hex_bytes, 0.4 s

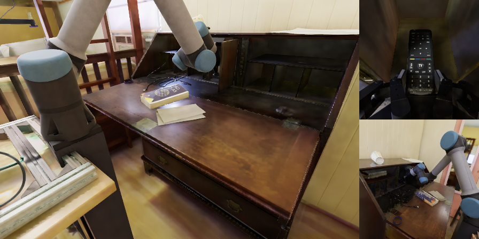R 209 226 948, 48 71 52, 74 0 -68, 46. Camera 297, -1 48 88, 100 3 0

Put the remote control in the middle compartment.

96D8149CF800800800EC9
